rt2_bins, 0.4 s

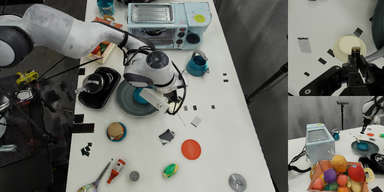R 791 -151 113, 26 -3 -96, -41 90 -14, 14. Camera 519 -478 935, 17 42 -89, 93 -37 1

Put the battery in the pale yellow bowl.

0 132 130 127 127 126 133 255
